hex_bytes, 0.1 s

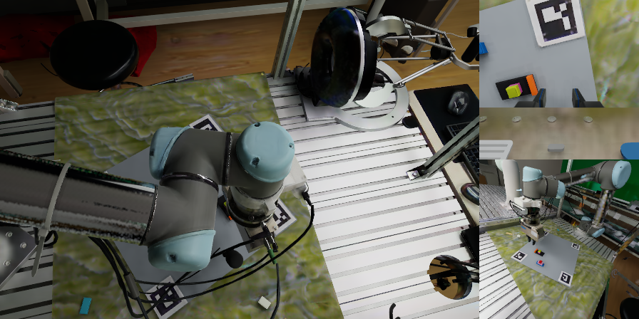R 60 749 228, 0 100 0, 39 1 -92, 33. Camera 812, 6 88 46, 100 -7 0

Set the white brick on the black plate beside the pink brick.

82A8E582680280398BB1B
